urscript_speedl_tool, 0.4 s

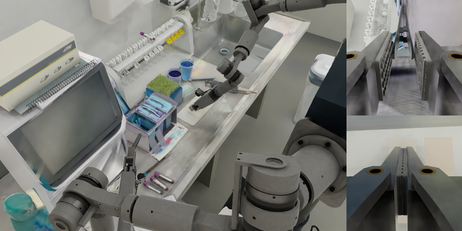R 83 937 915, -44 82 37, 65 0 76, 0. L -148 849 606, -1 1 100, -1 100 -1, 18. Camera 961, 0 73 68, 100 0 0

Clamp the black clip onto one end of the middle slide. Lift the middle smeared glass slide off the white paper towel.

speedl(in_tool([-0.010, -0.001, -0.002, 0.00, 0.00, 0.00]), a=5) # right
rq_move(255) # right
speedl(in_tool([0.000, 0.000, 0.000, 0.00, 0.00, 0.00]), a=5) # left
rq_move(217) # left
